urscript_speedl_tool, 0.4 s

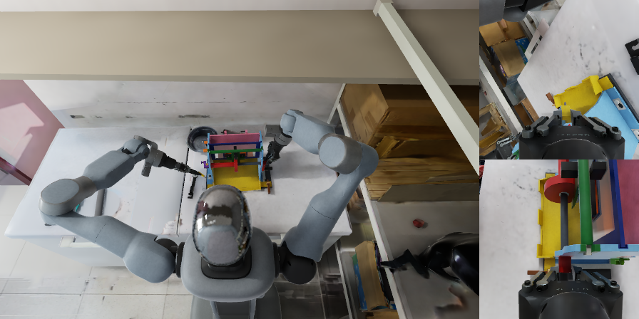R 123 1002 664, -26 97 1, -4 -2 100, 22. L -200 1006 601, 82 57 -6, -46 72 52, 16. Camera 1177, -1 83 56, 100 1 0

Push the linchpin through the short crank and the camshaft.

speedl(in_tool([0.000, 0.000, 0.000, 0.00, 0.00, 0.00]), a=5) # right
rq_move(255) # right
speedl(in_tool([-0.042, -0.027, -0.025, -0.25, 0.33, 0.53]), a=5) # left
rq_move(255) # left
